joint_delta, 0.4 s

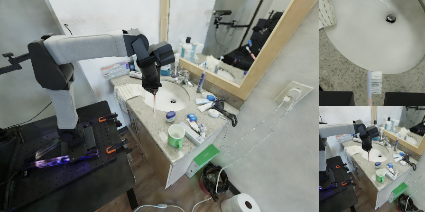R joints -17 109 112 -75 -29 -68, 402 -73 185, 39 39 -83, 80 -59 10, 5. Camera 196 -449 518, 38 61 -70, 85 -52 1

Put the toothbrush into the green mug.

R389511561502362500495
